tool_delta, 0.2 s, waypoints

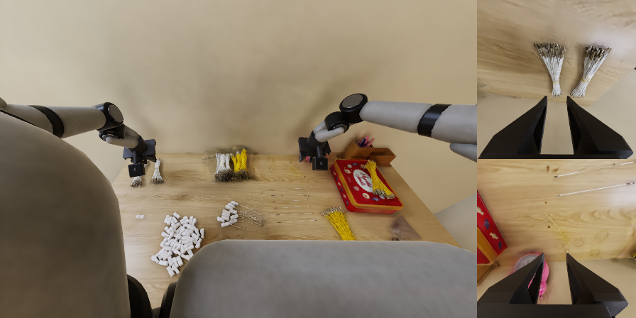R 270 466 447, -1 99 11, -100 -2 9, 38. L -353 470 445, -5 97 25, -98 1 -21, 33. Base. Camera 543, 0 72 70, 100 0 0

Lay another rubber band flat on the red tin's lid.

R492524507501499499501 L504502491 B500500500
